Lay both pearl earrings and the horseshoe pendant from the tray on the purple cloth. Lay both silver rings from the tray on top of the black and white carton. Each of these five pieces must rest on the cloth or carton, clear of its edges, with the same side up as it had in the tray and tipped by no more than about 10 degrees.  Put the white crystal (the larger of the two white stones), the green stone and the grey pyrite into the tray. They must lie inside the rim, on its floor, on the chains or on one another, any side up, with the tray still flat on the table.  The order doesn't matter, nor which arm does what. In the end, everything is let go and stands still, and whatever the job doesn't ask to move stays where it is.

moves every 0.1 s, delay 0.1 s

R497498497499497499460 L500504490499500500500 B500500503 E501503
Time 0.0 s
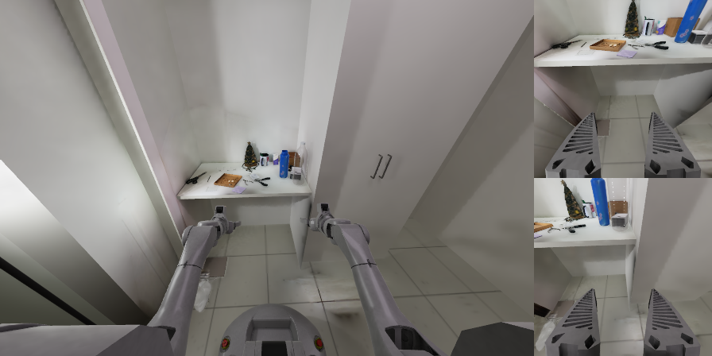C530 R564660408500564577600501499109e554602261 L447663407498565576600500502119e439603260 E500530

R495497493497494497460 L500509481497500500500
R491495487495489494460 L501519463495500500500
R489492483493486492460 L502525451493500500500
R488489479491482490467 L502532441491500500500
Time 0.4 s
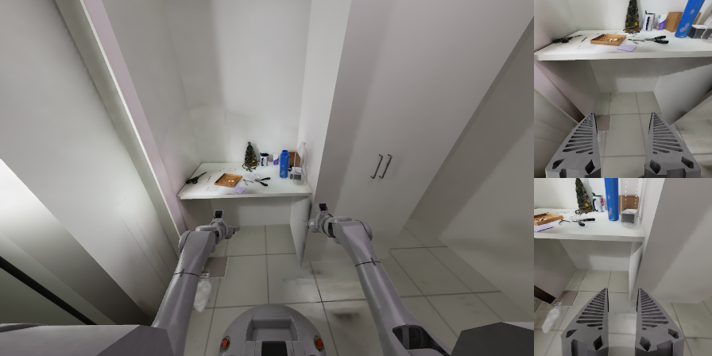C530 R559659403494569572599495513041e561602262 L447669396498569572600500502119e439603253 E500530

R487486477491479489492 L502533437491500500500
R489485477491478488500 L502533434491501500500
R489485476490478488500 L502534433491501500500
R490484478490478488500 L502534433491500500500
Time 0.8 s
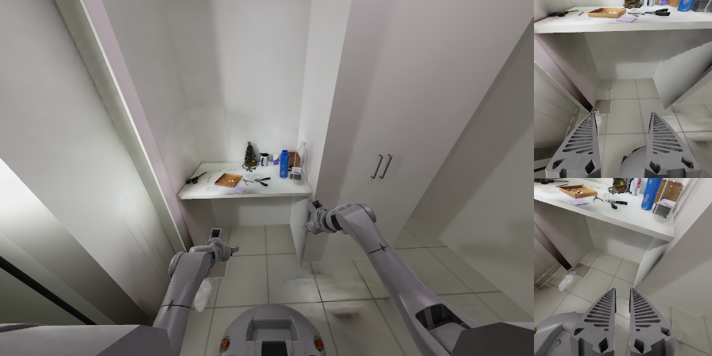C530 R550656391483581556588486546031e579598269 L447681372498577563600501502119e439604238 E500530

R491482479491479488500 L503534433490500499500
R499480482491480485500e571428561 L503533433490501499500
R497479477489477484500e556420566 L502532434491501500500
R501474476489476483500e541416565 L502533433491500500500
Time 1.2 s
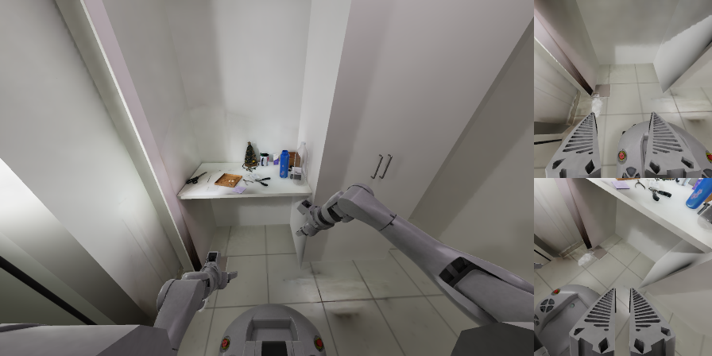C530 R538656377478590537567487573031e598582284 L448694346499585553600500501119e439601223 E500530

R504467485492478484500e523422558 L503532435491500500500
R492462489496482489500e508433547 L503531435491500500500
R479461489498486493500 L502530436491500500500
R473467484498487494500 L501531435491501500500
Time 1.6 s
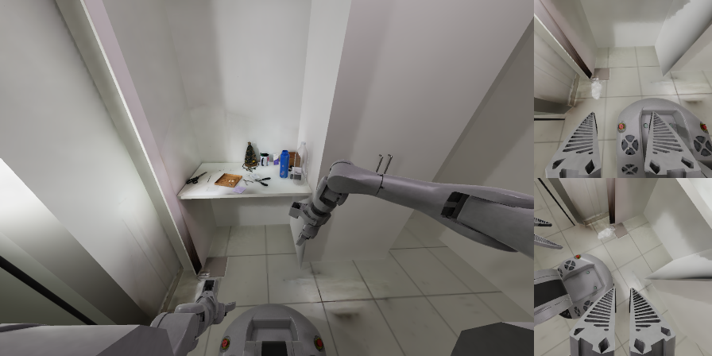C530 R535648364486597519543488590031e604558303 L449706321499591542600500501119e439597210 E500530

R472472476497486494500 L502532434491501500500
R472474475497485494500 L502532434491500499500
R471476473496485494500 L503531434491500499500
R471477471496486494500e469458526 L503531434491500499500
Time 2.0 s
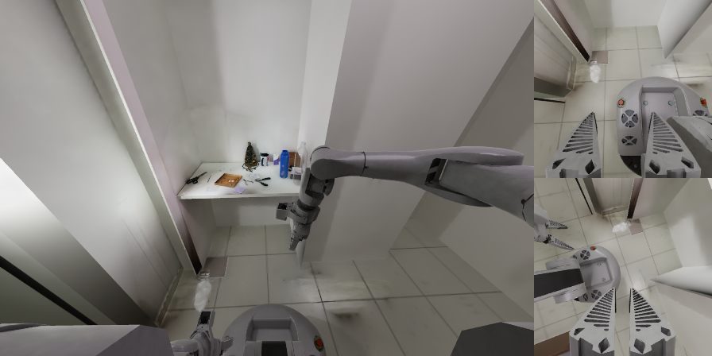C530 R523640348493599507520495598031e595541315 L449720292500596529600500500119e439592201 E500530

R473479473496486493500e465460523 L503531435491500499500
R474480481498488495500 L503527442492500500500
R478485481497490496500 L503524449493501500500
R488491484497493497500 L502518462495501500500
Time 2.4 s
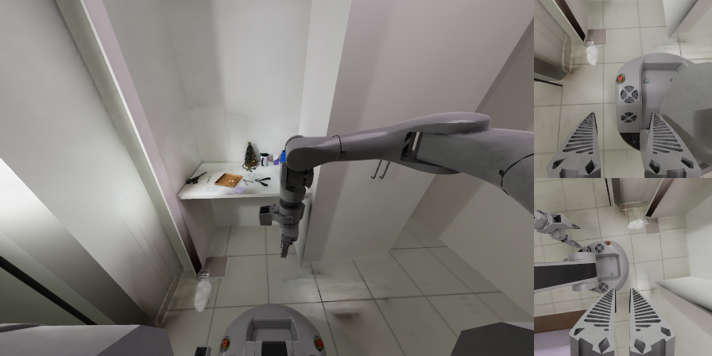C530 R514634339498600501506499600031e585531321 L450730272500598520600500500119e439589196 E500530

R492493491499495497500e485476505 L500513472497500500500
R497496497e491481503 L500506486
R494494504 L500502494
R498498503
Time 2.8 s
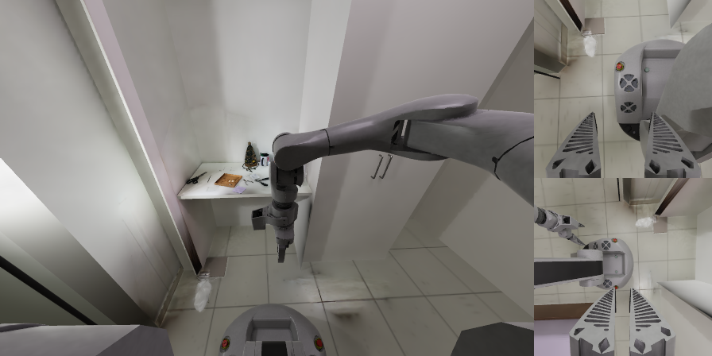C530 R513633336501600500502500600031e580526323 L450733266500598517600500500119e439588195 E500530

R499499502
R499499502
R498499502
R499499501
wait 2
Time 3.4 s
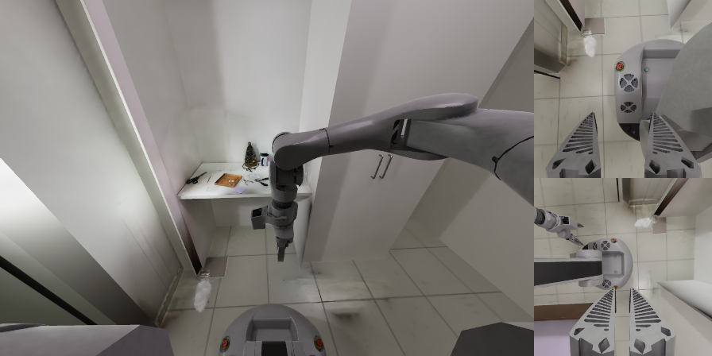C530 R513633337501600500502500600031e580523323 L450733265500598517600500500119e439587195 E500530

Re500485500
Re498470500
R498497504e494463499
R499497504e492461497
R501499501e490458496
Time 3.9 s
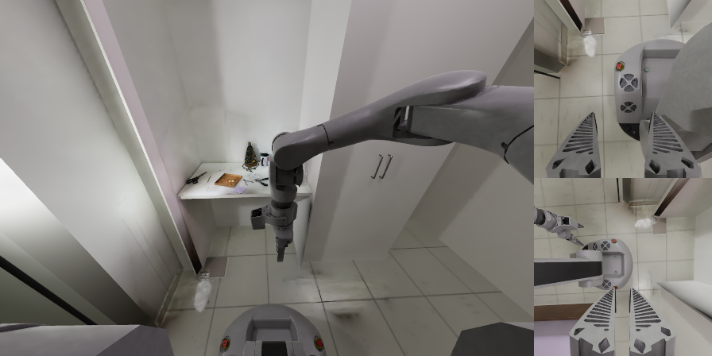C530 R512633336501600500501500600031e578516323 L450733265500598517600500500119e439587195 E500530

R502499502
R502498504
R505501501
R503502500
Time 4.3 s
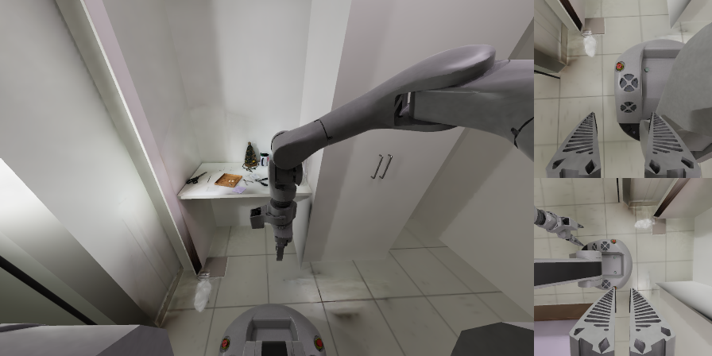C530 R512632337501600500501500600031e576509322 L450733265500598517600500500119e439587195 E500530

hold
B505502500
B509504500
B514506500
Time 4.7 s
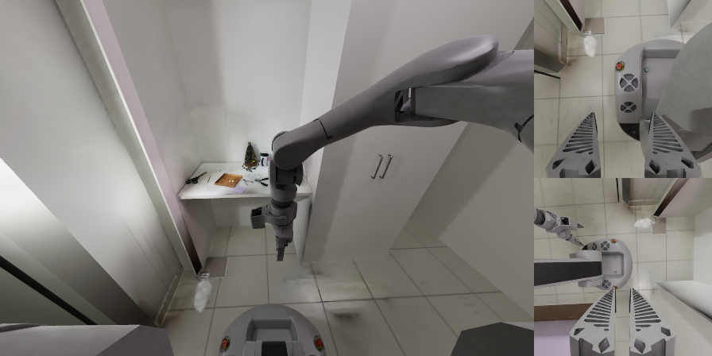C530 R512633337501600500501500600031e576507323 L450733266500598517600500500119e439587195 E500530

B518507501
B520508501
B521509501
B521509501
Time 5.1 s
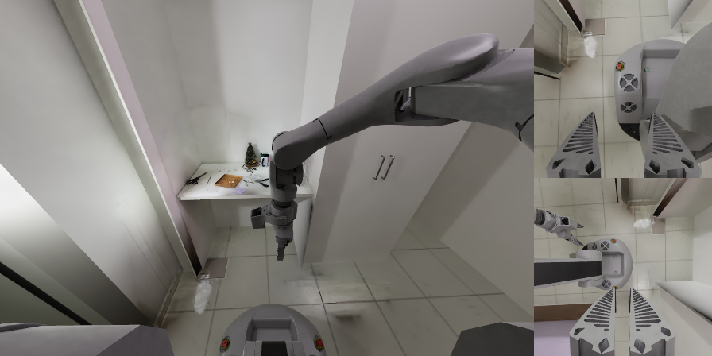C530 R510636339501600500501500600031e574510325 L449736267500598517600500501119e438591196 E500530

B521509501
B520509501
B520509501
B520509501
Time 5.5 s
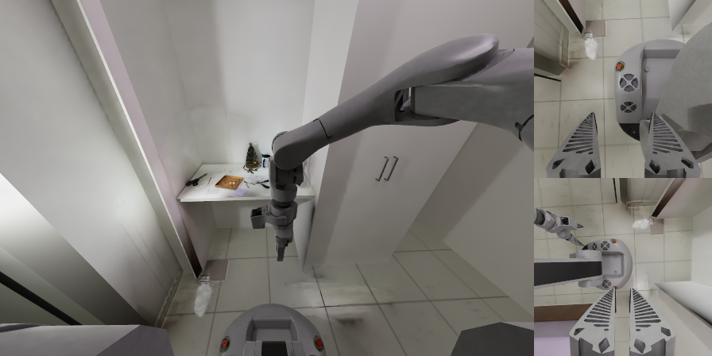C530 R517634338501600500501500600031e580509324 L455734267500598517600500501119e444589196 E500530

B521509501
B521509500
B521509501
B521509501
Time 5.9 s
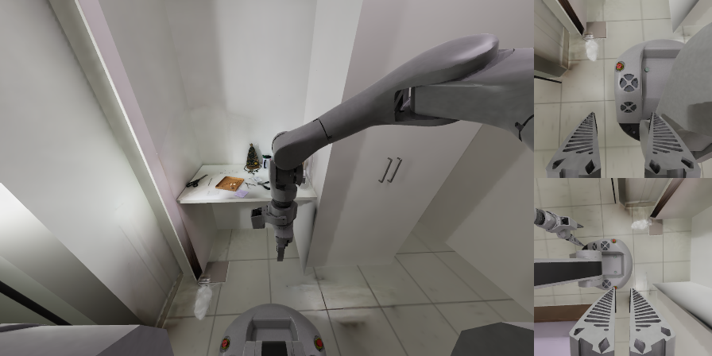C530 R509632340501600500501500600031e573507326 L448732268500598517600500501119e437587197 E500530

B521509501
B521509501
B520509501
B520509501
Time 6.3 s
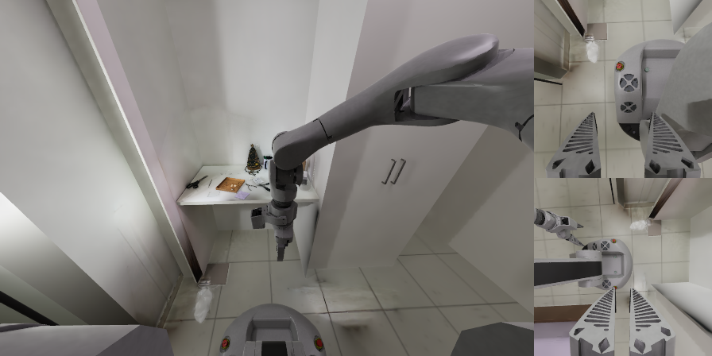C530 R511633339501600500501500600031e575508325 L450733267500598517600500501119e439588197 E500530

B520509501
B521509501
B521509501
B521509501
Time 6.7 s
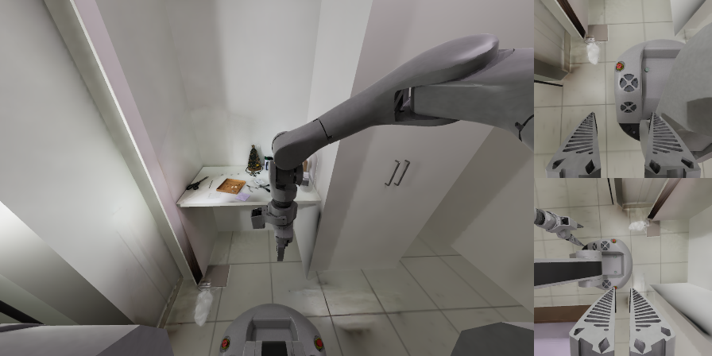C530 R509635340501600500501500600031e573509325 L447735268500598517600500500119e436589197 E500530

B521509501
B521509500
B521509501
B521509501
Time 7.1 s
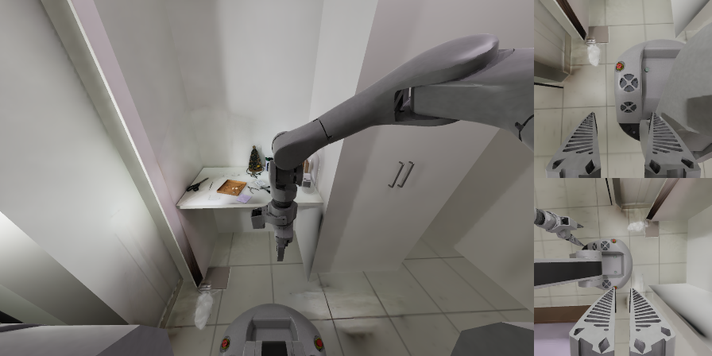C530 R509634340501600500502500600031e572509325 L446734269500598517600500500119e435589198 E500530

B520509501
B520509501
B520508501
B520508501
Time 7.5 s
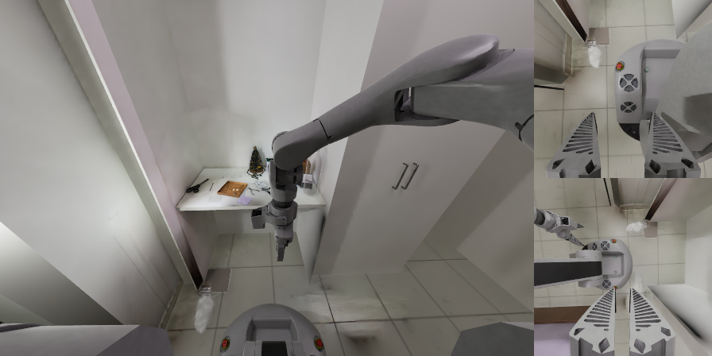C530 R512635340501600500501500600031e575509325 L450735268500598517600500500119e438589197 E500530

B521508501
B521509501
B521509501
B521509501
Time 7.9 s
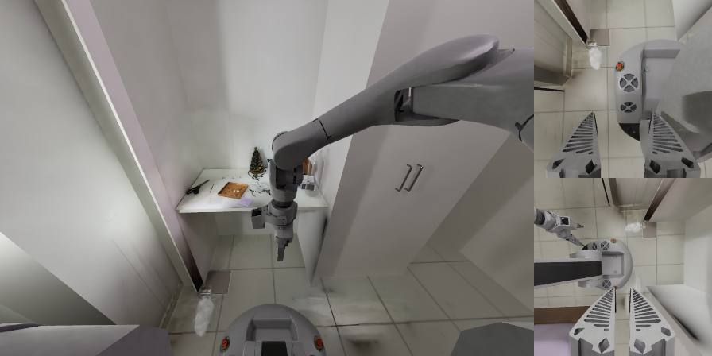C529 R511632341501600500502500600031e574506326 L448732270500598517600500499119e436587199 E500530

B521509501
B521509500
B521509500
B521509501
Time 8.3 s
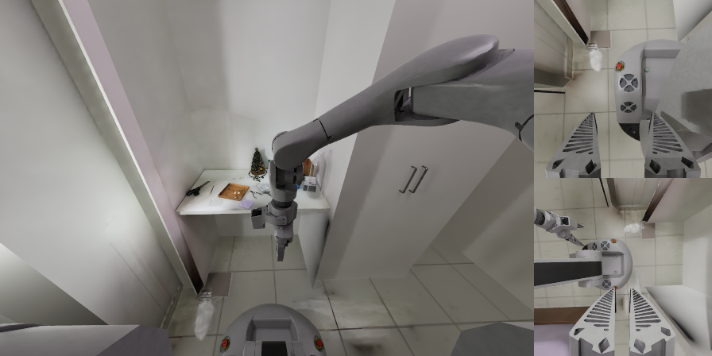C529 R514631341501600500501500600031e577505327 L452731269500598517600500501119e442586198 E500530

B520509501
B520509501
B520509501
B521509501
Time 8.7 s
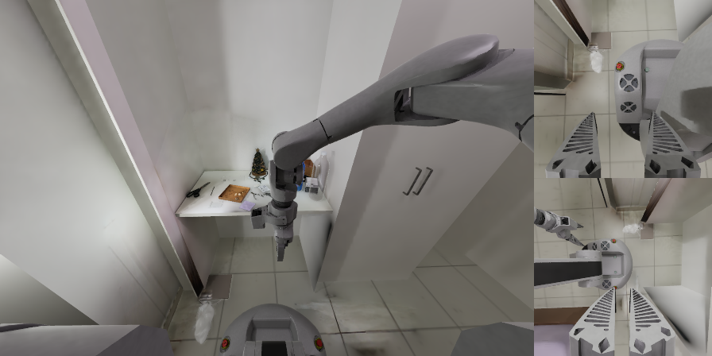C530 R514632340501600500500500600031e578507326 L453732268500598517600500501119e442587197 E500530

B521509501
B521509501
B521509501
B521509501
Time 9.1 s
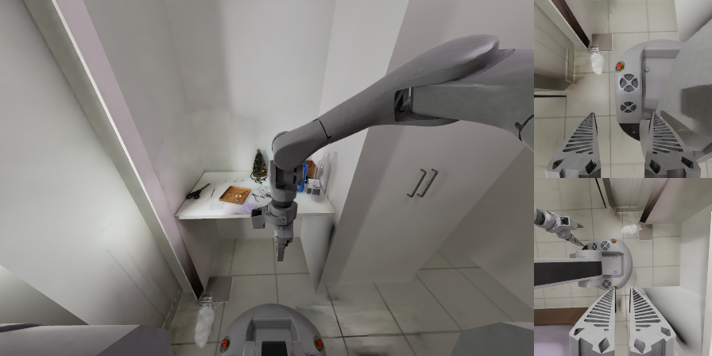C530 R512635342501600500500500600031e576509328 L451735269500598517600500501119e440590198 E500530

B521509501
B520509501
B520509501
B520509501
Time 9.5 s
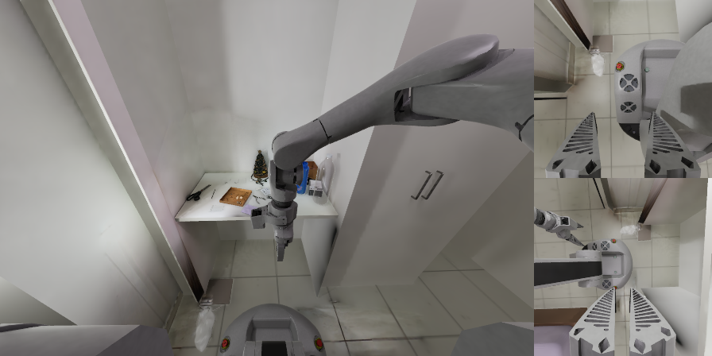C530 R508634335501600500502500600031e572508320 L446734263500598517600500500119e435589192 E500530

B521509501
B521509501
B521509501
B521508501
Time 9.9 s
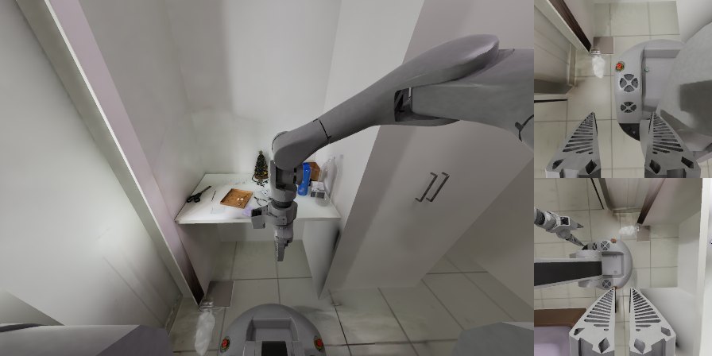C530 R510634341501600500501500600031e574508327 L449734269500598517600500501119e438588198 E500530

B521508501
B521508501
B521509500
B520509500
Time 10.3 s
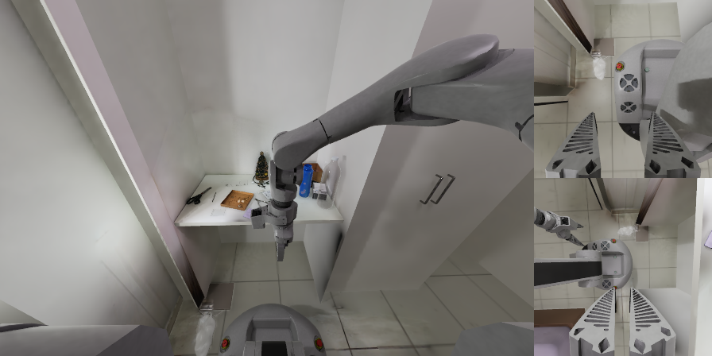C530 R514634337501600500501500600031e577508323 L452734266500598517600500501119e441589195 E500530

B520509501
B520509501
B521509501
B521509501
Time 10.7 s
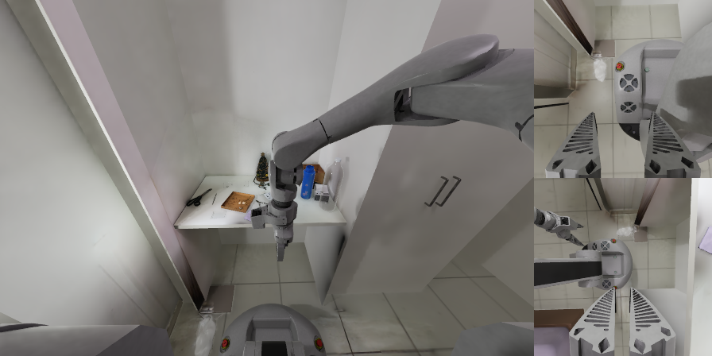C530 R509632337501600500502500600031e572507322 L446732266500598517600500500119e435587195 E500530

B521509501
B521509501
B521509501
B521509501
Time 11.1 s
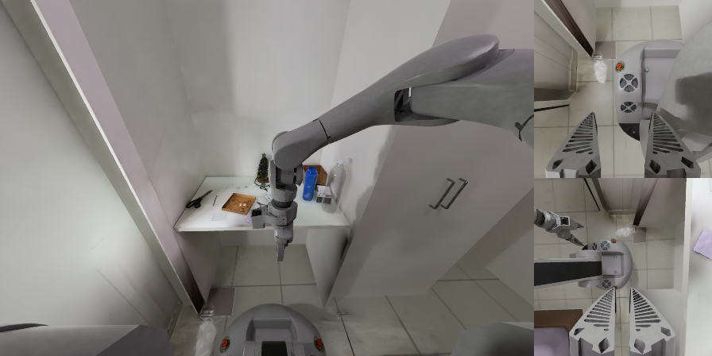C530 R513634342501600500501500600031e577508328 L451734270500598517600500501119e440589199 E500530

B521509501
B521509501
B520509501
B520509501
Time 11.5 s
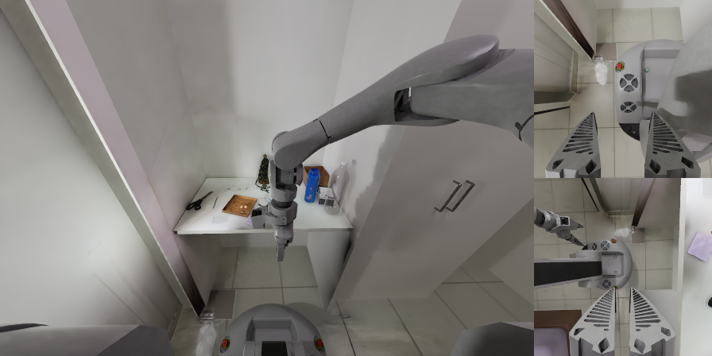C530 R511634337501600500501500600031e575508323 L449734266500598517600500500119e438589195 E500530

B520509501
B521509501
B521509500
B521509500
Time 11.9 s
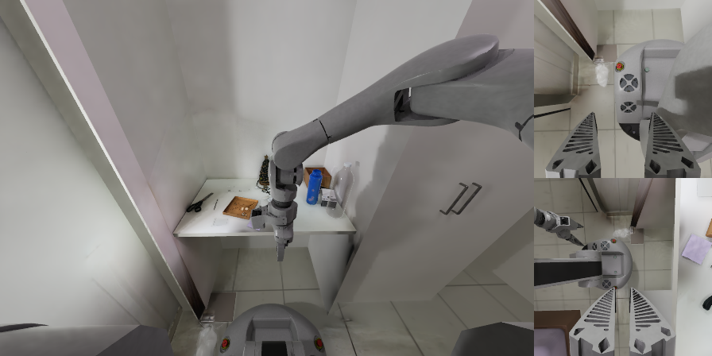C530 R511633336501600500501500600031e575508322 L449733265500598517600500500119e438588194 E500530

B521509501
B521509501
B521508501
B520508501
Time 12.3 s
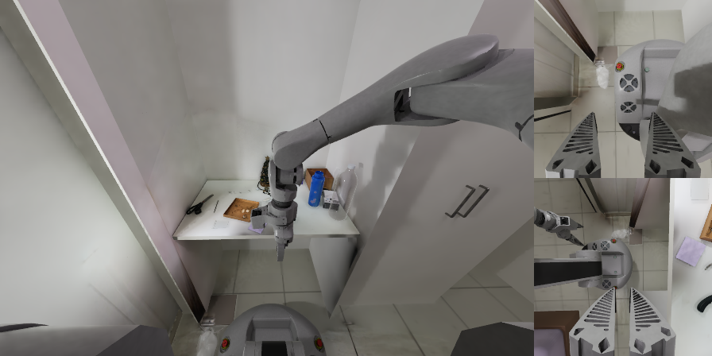C530 R512634337501600500501500600031e576509323 L451734265500598517600500501119e440589194 E500530

B520509501
B520509501
B521509501
B521509501
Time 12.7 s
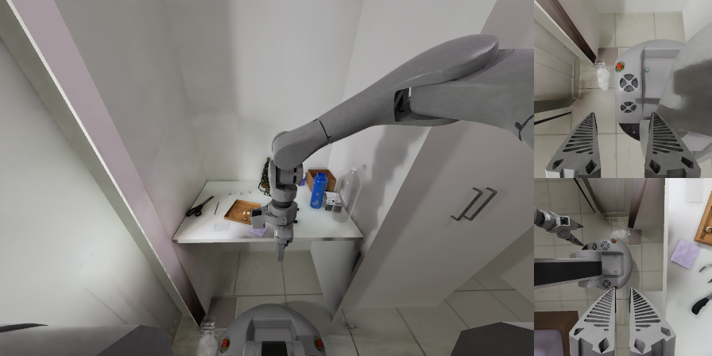C530 R512632339501600500502500600031e576506324 L450732268500598517600500500119e438587197 E500530

B521509501
B521509501
B521509501
B521509501
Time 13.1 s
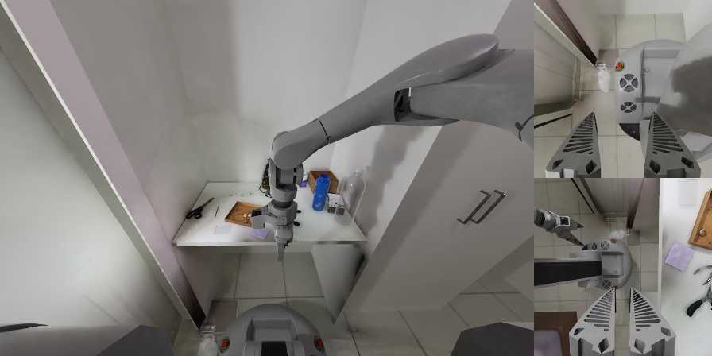C530 R510635338501600500501500600031e573509323 L448735266500598517600500500119e437589195 E500530

B521509501
B521509501
B520509501
B520509501
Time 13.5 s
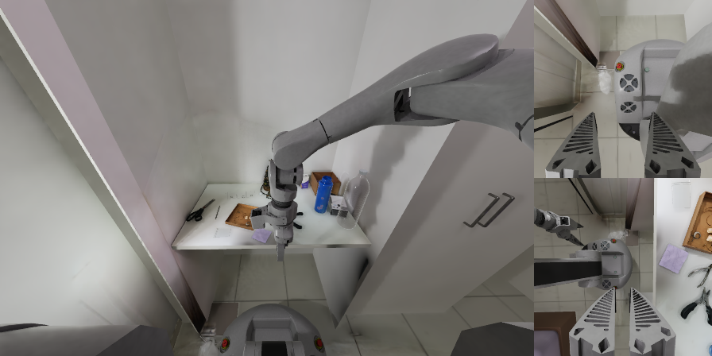C530 R510633339501600500503500600031e573507324 L447733268500598517600500499119e435587198 E500530

B520509501
B521508501
B521508501
B521508501
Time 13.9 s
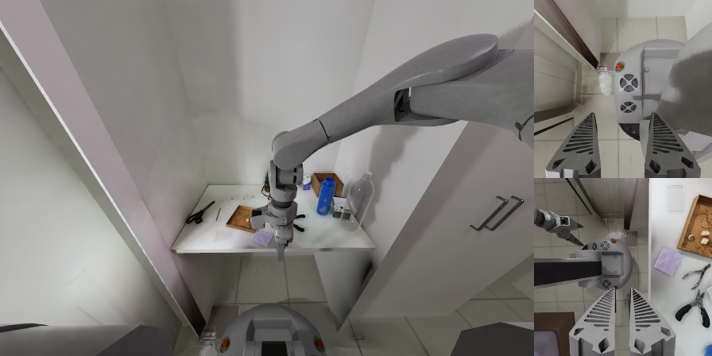C530 R513633338501600500501500600031e576508324 L451733266500598517600500501119e440588195 E500530

B521509501
B521509501
B521509501
B521509501
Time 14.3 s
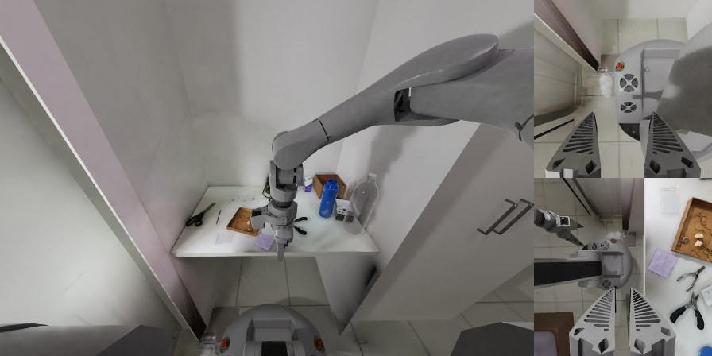C529 R511634341501600500502500600031e574508326 L448734270500598517600500499119e436588200 E500530

B520509501
B520509501
B520509501
B520509500
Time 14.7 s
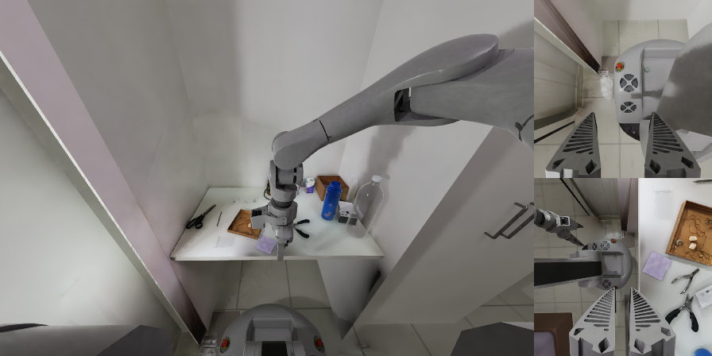C530 R511634340501600500501500600031e574508326 L449734268500598517600500501119e438588198 E500530

B521509501
B521509501
B521509501
B521509501
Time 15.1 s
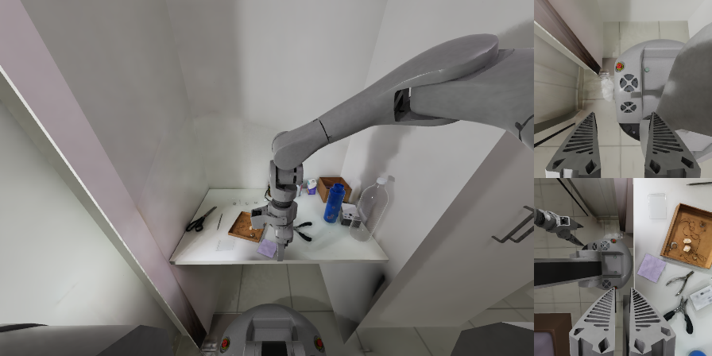C530 R512634338501600500500500600031e576509324 L451734265500598517600500502119e441589194 E500530

B521509501
B521509501
B521509501
B521508501
